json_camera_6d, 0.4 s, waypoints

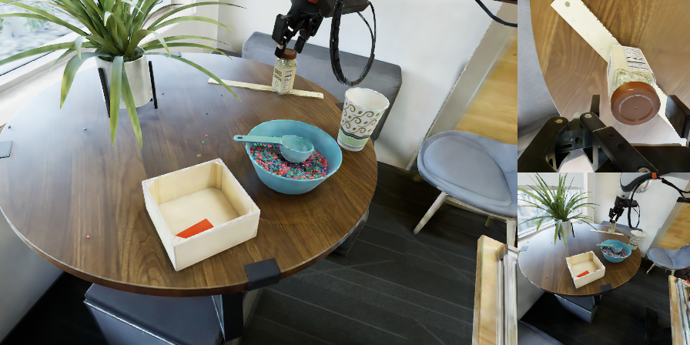R 73 -295 803, -25 61 75, -73 39 -56, 65. Camera 419, 11 -74 -67
{"arm": {"position": [0.073, -0.295, 0.803], "rotation": [0.633, 0.693, -0.345, -0.731, 0.390, -0.560], "gripper": 0.065}}

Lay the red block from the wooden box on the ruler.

{"arm": {"position": [0.058, -0.243, 0.655], "rotation": [0.899, 0.414, -0.141, -0.374, 0.561, -0.739], "gripper": 0.064}}
